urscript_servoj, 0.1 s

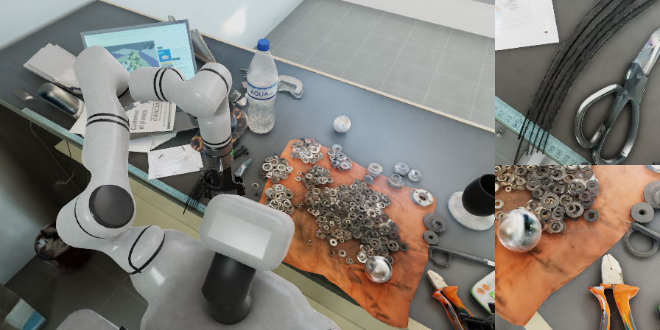R joints -11 54 -49 -96 -76 -106 138, 236 -396 74, 30 30 -91, 71 -70 0, 61. L joints -74 -58 114 114 72 102 -296, 236 164 56, 1 -1 -100, 55 -84 1, 62. Camera -98 -88 711, 54 30 -79, 48 -88 -1
servoj([-0.1954, 0.9487, -0.8507, -1.6791, -1.3179, -1.8519, 2.4136]) # right
rq_move(5) # right
servoj([-1.2858, -1.0100, 1.9939, 1.9820, 1.2480, 1.7813, -5.1620]) # left
rq_move(2) # left

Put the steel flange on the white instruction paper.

rq_move(1) # right
servoj([-1.2840, -1.0025, 1.9903, 1.9815, 1.2430, 1.7844, -5.1600]) # left
rq_move(0) # left
